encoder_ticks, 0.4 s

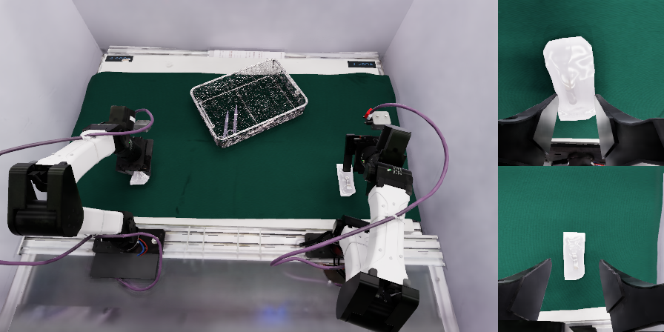R joints -16 42 35 -38 -9 -13, 220 -352 132, 72 -5 -69, -1 -100 7, 64. L joints 0 76 39 -39 -1 0, 215 309 30, 24 2 -97, -1 -100 -3, 49. Camera -185 -47 869, 45 1 -89, 3 -100 0
1862,2523,2447,1621,1945,1898,64,2043,2915,2496,1599,2031,2051,49

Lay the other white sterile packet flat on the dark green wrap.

1862,2523,2447,1621,1945,1898,64,2051,2919,2476,1628,2048,2050,30
